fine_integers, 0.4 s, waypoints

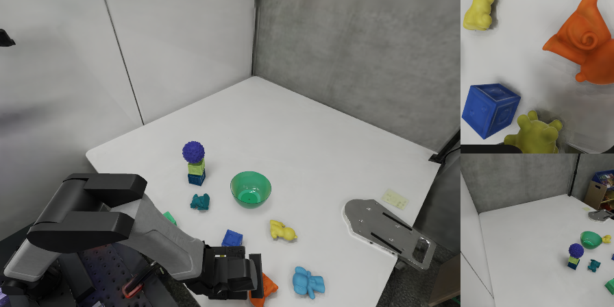R 332 -224 40, 52 10 -85, -61 -66 -45, 73. Camera 168 -418 741, 52 50 -69, 70 -71 1
33191,-22411,3959,-25252,11010,-6513,7290

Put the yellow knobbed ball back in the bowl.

34060,-22762,4065,-25442,10856,-6743,7400
